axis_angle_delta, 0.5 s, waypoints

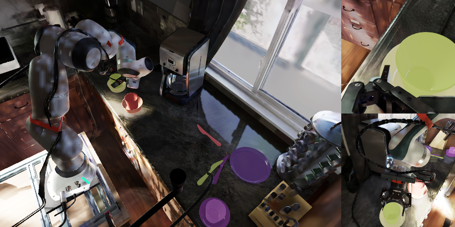R 396 410 55, -36 67 -65, 89 45 -3, 88. Camera 107 -614 915, 37 54 -76, 82 -57 0

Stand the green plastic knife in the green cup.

position: 1.5 -2.8 4.6; rotation: 0.99 0.12 -0.03 0.5
